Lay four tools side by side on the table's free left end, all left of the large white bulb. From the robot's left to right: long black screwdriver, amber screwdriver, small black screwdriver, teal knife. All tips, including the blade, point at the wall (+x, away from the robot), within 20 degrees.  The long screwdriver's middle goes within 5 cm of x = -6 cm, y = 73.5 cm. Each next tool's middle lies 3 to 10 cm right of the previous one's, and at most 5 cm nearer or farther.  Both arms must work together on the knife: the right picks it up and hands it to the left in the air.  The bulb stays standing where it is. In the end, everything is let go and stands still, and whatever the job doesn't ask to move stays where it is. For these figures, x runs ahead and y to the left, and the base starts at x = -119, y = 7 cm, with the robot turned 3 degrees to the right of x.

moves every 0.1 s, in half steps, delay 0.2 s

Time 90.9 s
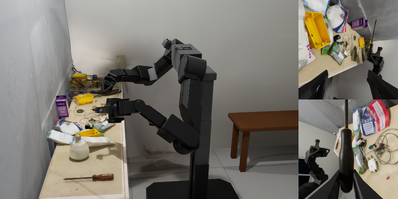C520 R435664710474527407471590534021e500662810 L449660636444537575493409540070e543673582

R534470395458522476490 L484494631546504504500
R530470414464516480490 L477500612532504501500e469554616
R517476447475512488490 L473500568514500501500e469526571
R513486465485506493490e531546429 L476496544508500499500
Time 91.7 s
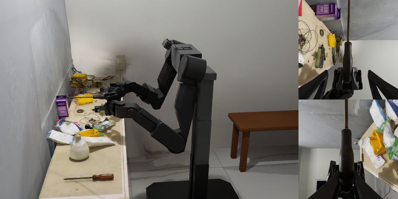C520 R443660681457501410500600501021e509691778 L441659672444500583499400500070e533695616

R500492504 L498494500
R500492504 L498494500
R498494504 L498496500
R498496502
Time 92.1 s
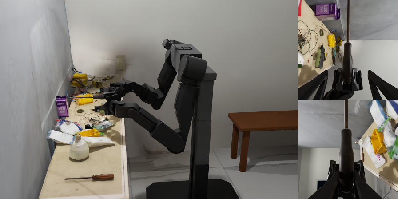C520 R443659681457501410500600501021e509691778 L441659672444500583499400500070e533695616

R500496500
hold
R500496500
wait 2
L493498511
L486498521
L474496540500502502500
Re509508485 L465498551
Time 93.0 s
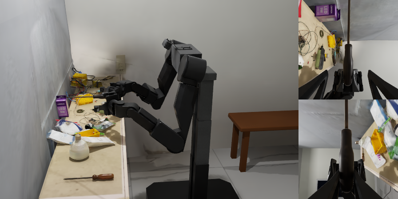C520 R443659682457500410500600500021e509691778 L440659673444500583499400500070e532695617

Re512510483 L469500547
R498496498 L478500536
R507502495 L486504519
R506506497 L491500511
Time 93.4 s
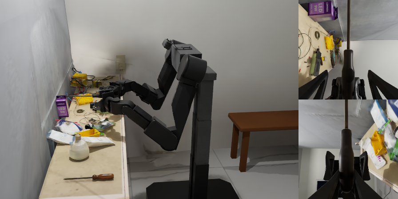C520 R442658682457500410499600501021e509691777 L434658682444500583500400500070e525695622

R504504496 L497500506500500502476
L500498502500500502476
L500502500500500500488
hold
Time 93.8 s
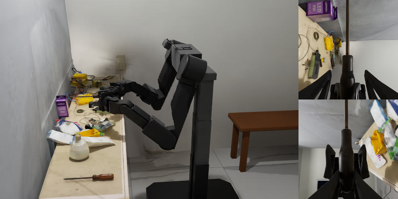C520 R443659682457500410500600500021e509692776 L432658684444500583501400500051e523694623

hold
hold
L502500500498500500460
L502500500498500500460
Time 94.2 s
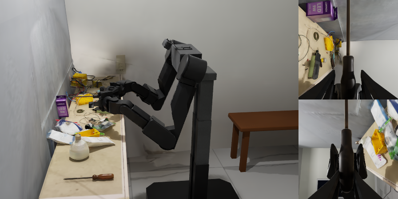C520 R443659682457500410500600500021e509692776 L432658684444499583501400500045e523694623

L502498500500500500471
L502498500500500500478
L502498500500500500478
L502498500500500500478
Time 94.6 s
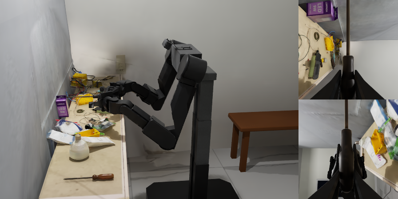C520 R443659682457501410500600501021e510692776 L432659684444500583501400501023e523694623

hold
hold
R500498500500500502524
R500498500500500500524
R500500500500500500520
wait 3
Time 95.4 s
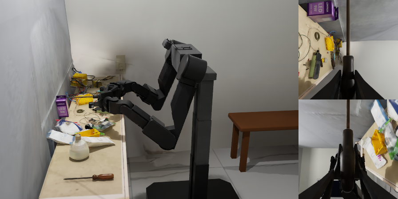C520 R443659682457500410499600500043e510692776 L432659684444500583500400501023e523694623

hold
R507500513 L504498484496500500490
R513500527 L507498471490500499490
R524502561506500501486e538498540 L515496429478500498490
R530502585512498503486e548492561 L518490393468500499490
R517502594529496511493 L519478359462498502490
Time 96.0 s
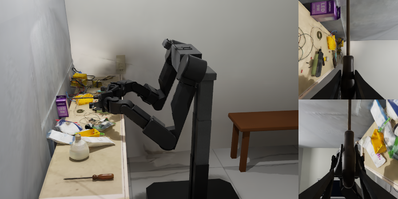C520 R445659685458500409500600501040e512691779 L434660681445505583498400505023e524693619

R501508593549492515500 L524476352458498502490e520430373
R487504591558490520500 L527482348454498500490e532422378
R488496583558486522500 L525482348454498500490
R495506576557484517500 L523484345454496500490
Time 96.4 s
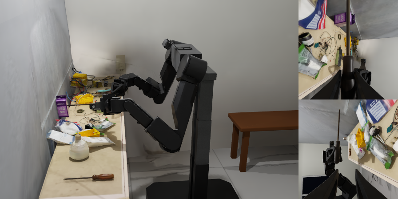C520 R447663703462521410495597525029e514683796 L439660656448529580495405532023e528682596

R492510580559486516500 L521490341454496498490
R492514582559486516500 L521498343454496496490
R492514580559486518500e483402557 L516506337452494493490
R494526582559486514500e492412545 L518512337454494494490
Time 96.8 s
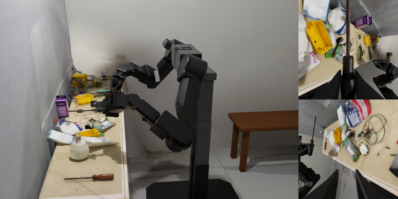C520 R446665719467552421480578560029e506662814 L446658627450554568496420560023e537664575

R495526576555484513500 L518518335455492492490
R490534585557488513500 L520526335455492490490e553392455
R487542589559490514500 L518524333453492489490e544392462
R488548585557490511500 L524528330451492485490
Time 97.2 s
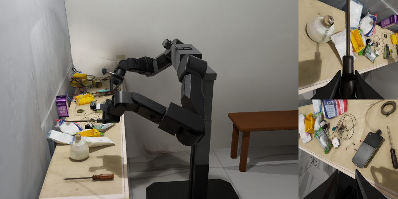C520 R445670735467577445465544583029e504646823 L449659598450573546496445584023e547645564

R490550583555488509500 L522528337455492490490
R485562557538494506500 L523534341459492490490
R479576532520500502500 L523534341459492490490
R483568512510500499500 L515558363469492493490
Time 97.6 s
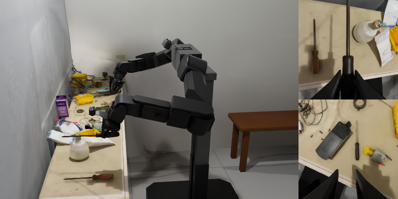C520 R442680751462589475454506589029e504637826 L452664568453587517495478597023e553630559

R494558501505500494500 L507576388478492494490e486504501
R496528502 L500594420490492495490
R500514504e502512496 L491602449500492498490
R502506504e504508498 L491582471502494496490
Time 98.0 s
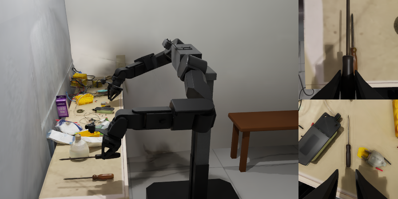C520 R439690753461590480454500589029e503639825 L454678542456590496493501600023e552628559

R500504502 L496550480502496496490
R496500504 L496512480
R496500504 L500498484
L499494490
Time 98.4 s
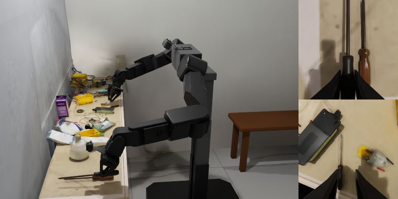C520 R439692753462590481454499589029e503640824 L453691540458591497493500600023e548634560

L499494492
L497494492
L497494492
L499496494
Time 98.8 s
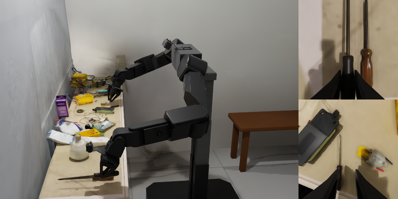C520 R439692753462590481454499589029e503640824 L453691539458591496492500600023e548634560

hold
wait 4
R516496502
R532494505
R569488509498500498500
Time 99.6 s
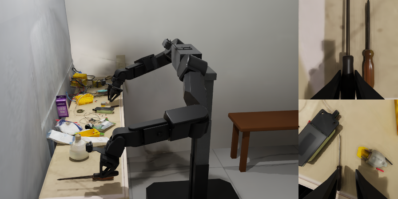C520 R439692753461590481454499589029e504639825 L453690538458591496491501600023e548634560

R593480517
R571492509
R539506494500496500500
R513508493
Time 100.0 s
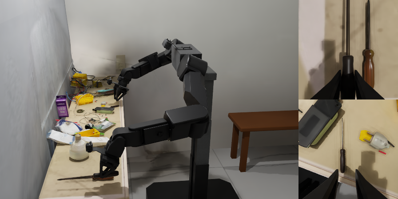C520 R450691756461590482456499590029e509637828 L453690538458591496491501600023e548634560

R511504493
R511502493
R511502495
R509502495
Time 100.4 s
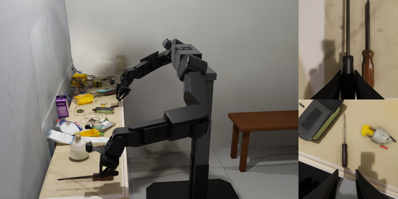C520 R452691756460590482456499590029e511637829 L453690538458591496491501600023e548634560

R504500498
hold
hold
hold
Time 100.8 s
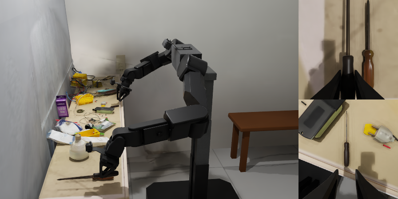C520 R453692756461590481455499589029e511637829 L453690538458591496491501600023e548634560

R500510498 L500508500
R498522496 L500520500
R496532496 L502538500
R490534499 L506552503
R487532505 L508548503
R487530505 L510536501
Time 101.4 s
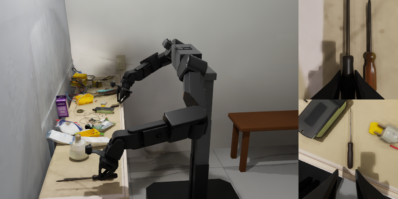C520 R453695754461590480454500589029e510639828 L451694538456590495491501600023e547636561

R489524505 L512526497
R491518505 L512522497
R493510505 L510518499
R493506505 L510516501
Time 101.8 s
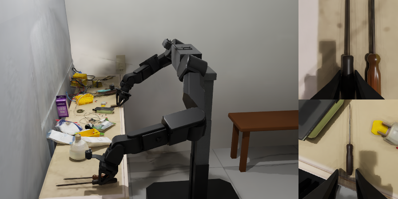C520 R452700753461590480455500589029e509641827 L451698538456590495491501600023e546638561

R494504503 L510512501
R496502504 L510510501
R495502506 L510510501
R495502506 L508510501
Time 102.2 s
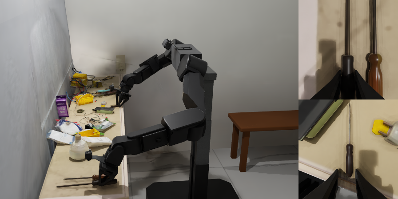C520 R452700753461590480455500589029e509642827 L451699538456590496491501600023e545639561

R495502506 L506506501
L504504500
L504504498
L504504500
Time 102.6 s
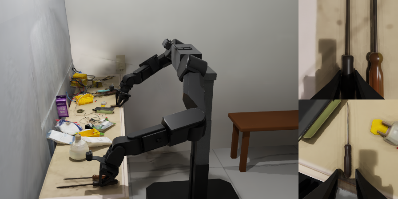C520 R451701754461590481455499589029e509642827 L452700538457590496491501600023e546639561

L504502500
L504502500
L504502500
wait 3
R500498498500500498471 L502502500500498500516
R500498500500500498471 L502502500500498500516
R498498500500502500486 L502500500502500500514
R498498504500502500491 L496494504
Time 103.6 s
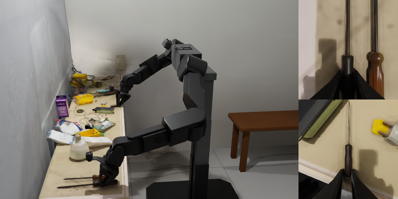C520 R452701754462590481454500589012e509642827 L452700538457590495490501600029e546639561

R498498502500500500491 L496494502
R500498502500500500491 L496494502
L496494502
R500482502 L500480502
R498466502 L502468500
R499430492496500500491 L508430501
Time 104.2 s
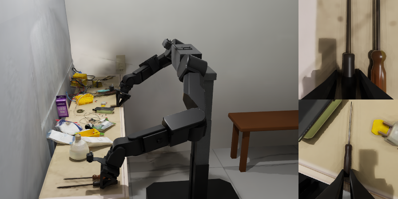C520 R451701754462590481455500589010e509642827 L453701538458590496490500600037e546638561

R496394484490500501491 L512392499
R485386444470502503491 L507362515501502508533
R486404418452508497491 L504362539509502509533
R488422396444508493491 L496392586521504512520
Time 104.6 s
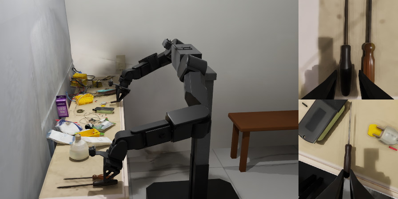C520 R452690752466591477457507590010e508640827 L457691539460592498489497599044e550633560

R486426388440508492491 L491416614531504511500
R488434390441508490491e483590446 L489432636535506509500
R488444398441510488491e488602435 L487434641537504512500
R492452395437512484491 L488436646539506512500e507530507
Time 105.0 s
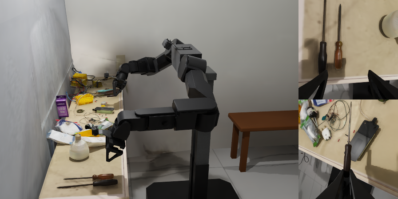C520 R449675733470579446466544583010e504648821 L457675556457589517487475596070e556626558

R487456404441514484491 L488440648541506514500e499548510
R487460402441512484491 L483450657547504516500
R489468403441512482491 L487454655545504514500
R489474403439512482491 L485454653545504514500
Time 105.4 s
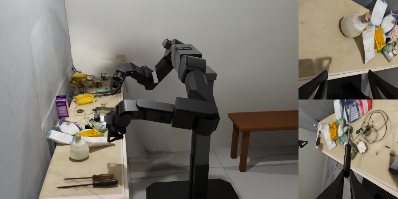C520 R447666712471552420479578559010e503669805 L456666584453577542487446583070e557632560

R489476405439512482491 L484454651547504514500
R490482415445510483491 L480456651549504517500
R491484427453508484491e544564378 L478460649551502517500e451632574
R492490453467506487491e534540413 L480466651553500517500e451644598
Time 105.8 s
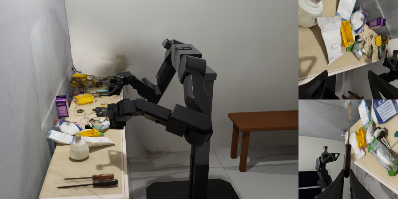C520 R444660691469519407492597522010e506687783 L454663613450557565488421560070e552650566

R493492469479506492491 L477466653554500519500
R494498495492504497491 L482472645553502515500
L481478641553500511500e466616649
R502496502 L480486629542500506500e462592641
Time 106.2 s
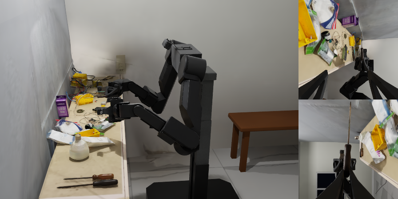C520 R443659681466502406499600502010e511695767 L449660643445524580495404526070e544676585

R502496502 L471484610530498505500
R502496502 L470486557510498505500
R502496500 L473486532
R502494500 L477484510
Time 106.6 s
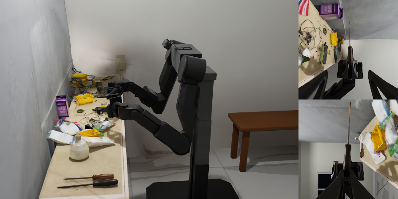C520 R443659682466501406500600502010e512696766 L445660667445502583498400501070e538693608

R502494500 L486484501
L488486495
L488486495
L490486495
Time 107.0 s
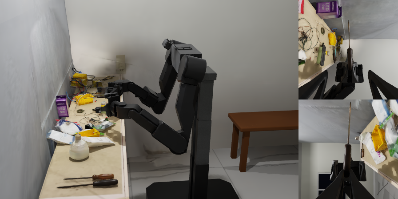C520 R443659682466501406500600501010e512696766 L443660671445501584498400500070e535693611

L490486495
L492488497
L494492497
L496494498
hold
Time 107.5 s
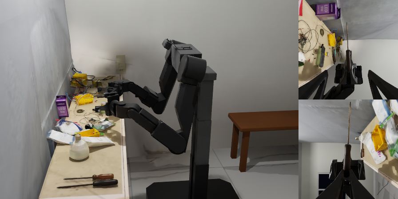C520 R443659682466501406500600501010e512696766 L442659670444501583499400500070e534693611

hold
L491498509
L484498521500500496500
L474496542501502492500
L465494555501502492500
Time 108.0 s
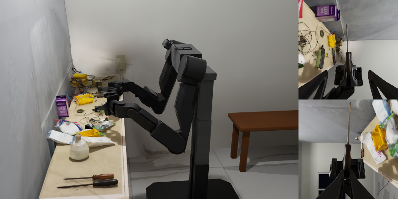C520 R443658682466501406500600501010e512696766 L441658671443501582499400500070e532693612

L469496549
L478500540
L488506523
L492502517
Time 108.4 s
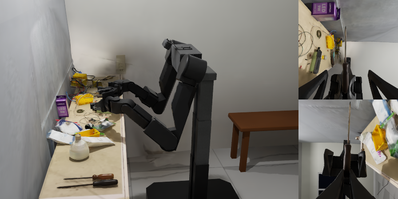C520 R443658682466501406500600501010e512696766 L434658679444503583495400500070e524693617

L497500510500502500463
L499500506500502500463
L502500502500502500478
hold
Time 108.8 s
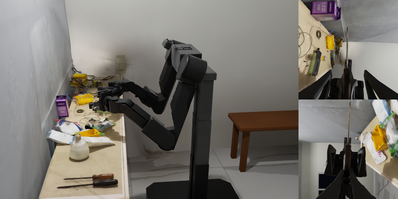C520 R443658682466501406500600501010e512696766 L433658682444503583494400500046e522693619

hold
hold
hold
hold
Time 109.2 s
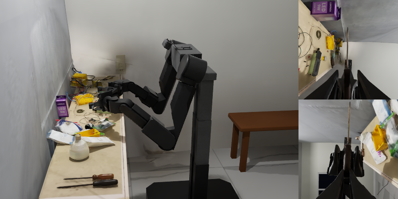C520 R443658682466501406500600501010e512696766 L433658682444503583494400500033e522693619

L500500500498500500468
L500500500498500500468
L500498498500500500483
L500498498500500500492
L500498498500498500492
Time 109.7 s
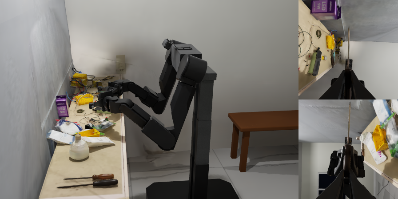C520 R443658682466500406500600501010e512696766 L433658683444503583494400500010e522693619

L500498500500498500492
hold
hold
R500500500500500500524
R500500500500500500524
R500500500500500500518
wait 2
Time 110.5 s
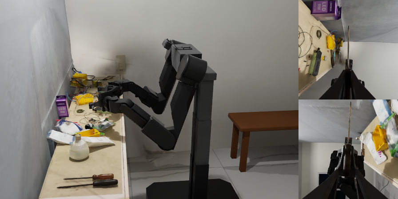C520 R443658682466500406500600501032e512696766 L433658682444503583494400500010e522693619

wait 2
R505500515 L503496484494502499492
R509500527 L507496469488502501492
R516498566506502503500 L511492425472500501492
R517498598510502505500 L515490389460500500492
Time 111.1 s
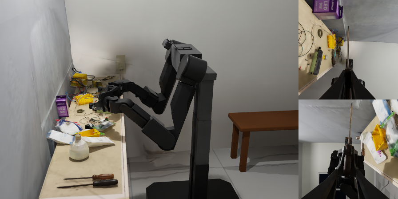C520 R444659683466500406500600500032e514695770 L434659681445506583493400503010e522690614

R502502631527500511500 L516480357449498503492
R487508641541496514500 L519482345445498503492e519406365
R472502652548498519500 L521484343443500503492e530396372
R464496649548498521500e490412624 L518490347446500499492
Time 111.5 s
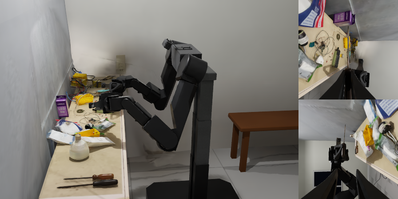C520 R446662706469515406497599517032e518689787 L438659656447535577491407536010e525677593

R464502647550498519500e500410608 L517498345442500499492
R460508651549500515500 L515508343440498496492
R461508655549500515500 L511518340440496492492
R459508657549500515500 L509520338442496493492
